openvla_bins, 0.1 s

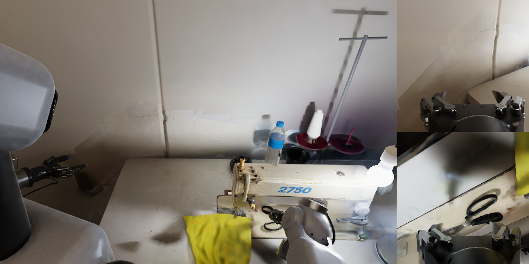R 303 308 837, 20 31 93, -86 -40 32, 88. L -467 112 967, 58 -21 79, 80 32 -50, 88. Camera 779, 0 -82 -57

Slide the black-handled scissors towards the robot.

128 124 136 138 123 112 255 128 128 128 128 128 128 255
